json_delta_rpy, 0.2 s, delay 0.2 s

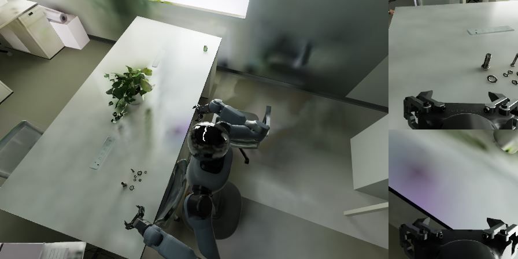R 257 -541 116, 63 -10 -77, 41 -80 44, 103. L 411 322 133, 75 -24 -61, -29 -96 3, 103. Camera -28 362 1448, 15 -49 -86, -96 -29 0

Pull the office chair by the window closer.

{"right": {"position": {"x": -3.4, "y": -6.7, "z": 5.9}, "rotation": {"roll": -1.6, "pitch": 1.0, "yaw": -0.3}}}
